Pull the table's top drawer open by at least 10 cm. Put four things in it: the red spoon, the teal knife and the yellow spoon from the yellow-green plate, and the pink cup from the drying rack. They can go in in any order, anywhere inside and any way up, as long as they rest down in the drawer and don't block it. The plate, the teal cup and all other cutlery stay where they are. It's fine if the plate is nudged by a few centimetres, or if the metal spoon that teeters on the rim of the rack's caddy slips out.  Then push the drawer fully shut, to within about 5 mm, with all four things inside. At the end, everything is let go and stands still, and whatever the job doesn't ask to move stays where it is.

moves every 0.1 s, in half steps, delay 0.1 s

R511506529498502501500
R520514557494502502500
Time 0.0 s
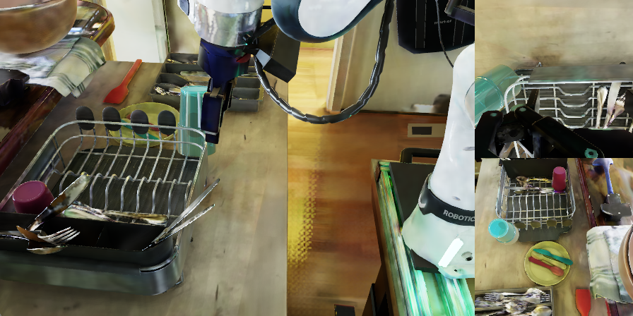C539 R493607394491599512480510403084e614509384

R539524606490504503500
R553530642486506505500
R564534664484508509495
R570534665483508510495
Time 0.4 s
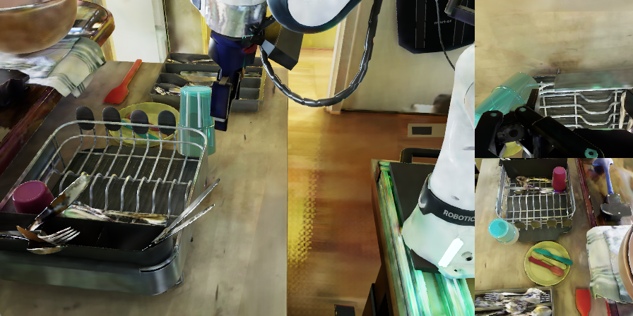C539 R497611409492599508477506403084e615509386

R570536662483506510493
R570536658483506510500
R565536658483506510500
R561538659483506510500
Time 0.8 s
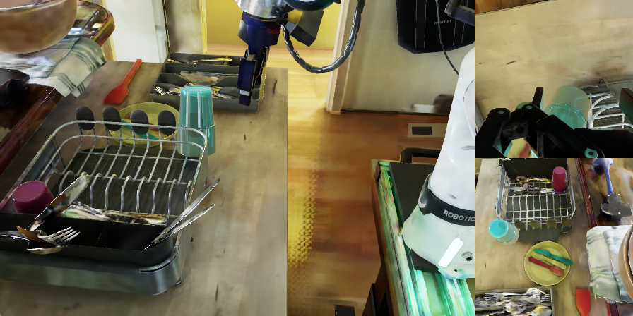C539 R508616435489599500472497404076e617509389

R559544660482508509500
R557548664480508510500
R562560661474512509492
R568572659470516510492
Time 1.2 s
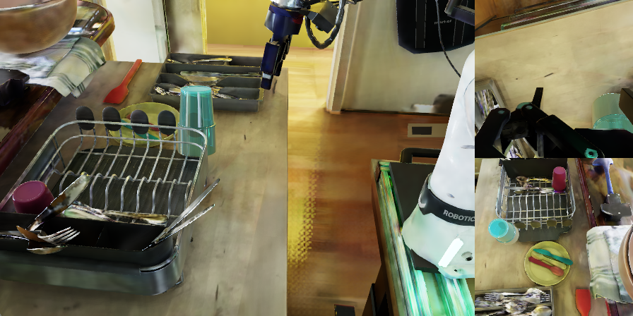C539 R519623458483598489468484407076e613509395

R581594642461520511485
R589608623451524511493
R597622600442526513486
R599634586438528514493
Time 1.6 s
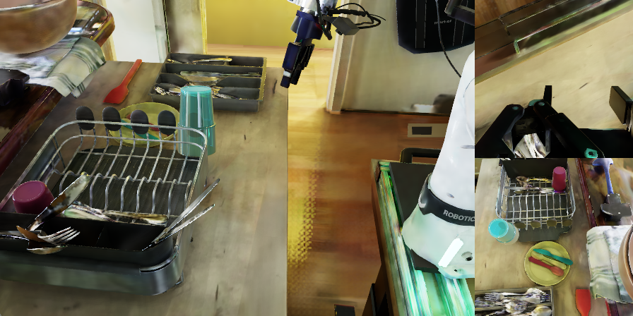C539 R533636475471591470458460418059e597510406

R585648571435530516486
R571662559430532517492
R541670545427532519490
R515674531424532522500
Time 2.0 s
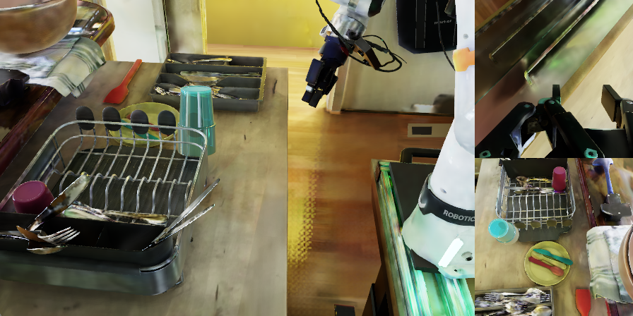C539 R547654482455573449450432446044e573525428

R484672519425530523494
R464666512425530526500
R458634511436526521495
R460604513446522518500
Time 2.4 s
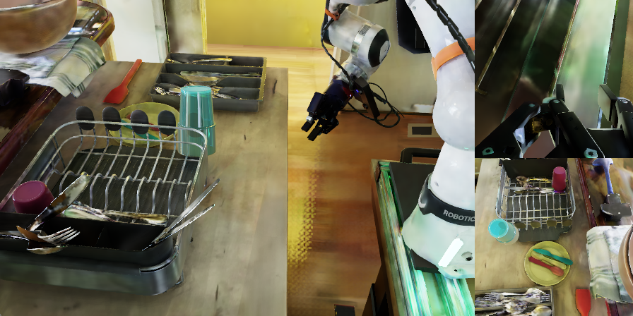C539 R547679482437546437453413484038e568553454

R470556517466512511500
R479520523480506507500
R485494524490502503500
R488484521494502502500
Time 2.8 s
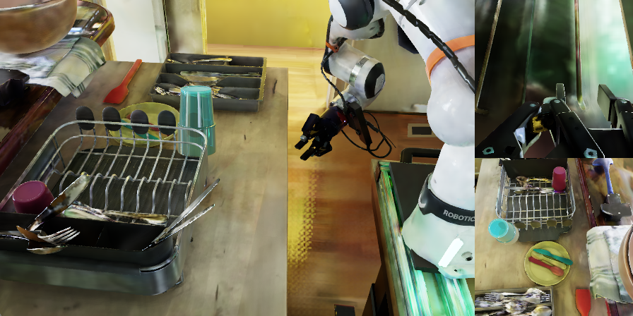C539 R544692482431532435457410502036e572571463

R490482517
R494486512
R496490508
R499494506
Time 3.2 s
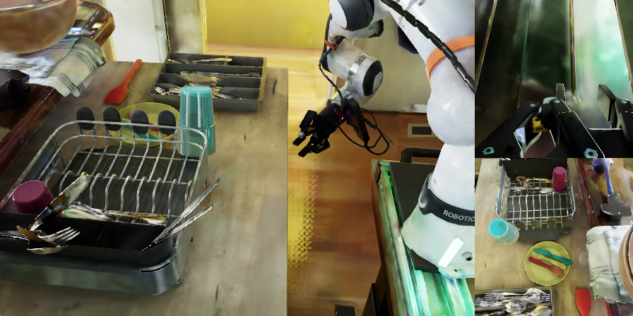C539 R543690484431530435457410503036e572572463

hold
hold
hold
hold
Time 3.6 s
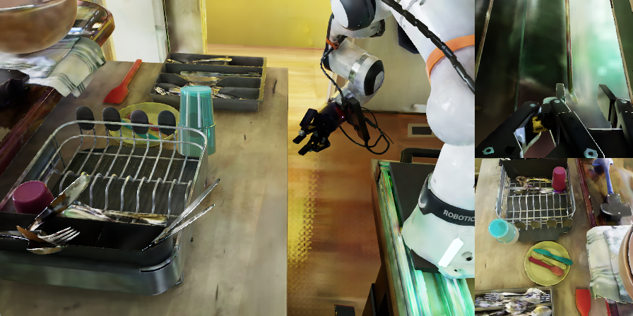C539 R543689484430529435458409504036e573572463

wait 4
R485510484
R470518470
R454528455502498499491
R446536441502498496491
R449538441504500495491
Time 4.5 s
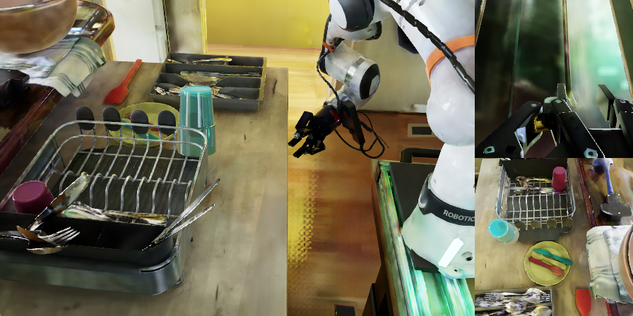C539 R538690481429527434460409506031e572572463

R457534445504500495500
R468528454505500496500
R476524461506500495500
R487518472508502497474
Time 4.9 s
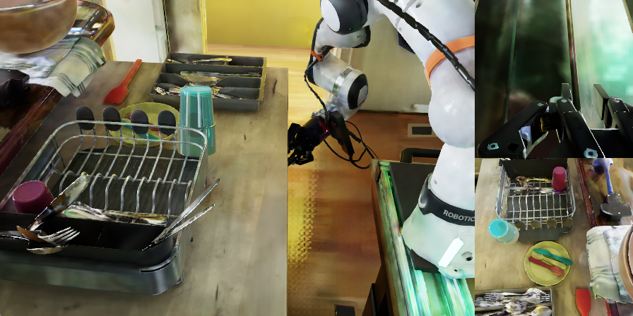C539 R530694474430526433459409507026e567573461

R496512481508502497474
R503508488508500497477
R504506489508500497486
R517502490506500498491
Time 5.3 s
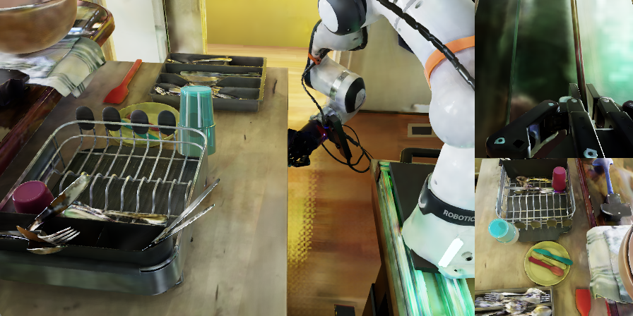C539 R529696473430527434458409507010e566573461

R532500489506500498491
R566500485506500498491
R601500482
R636500479
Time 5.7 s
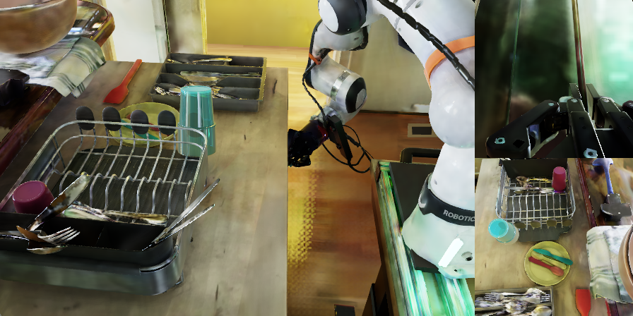C539 R530696473430527434459409505009e567573461

R662500477
R677500476
R678500475
R665500477
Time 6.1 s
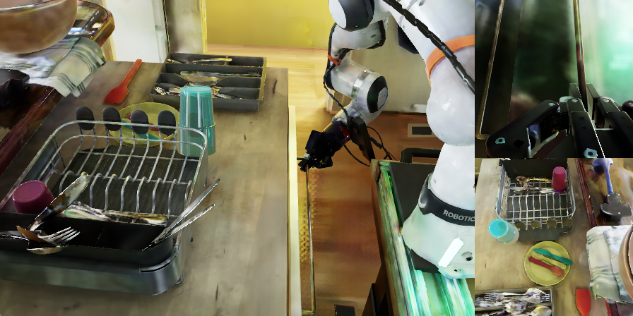C539 R548696471429528435459409504009e573572463

R649500479
R618500482
R591500485
R569500486
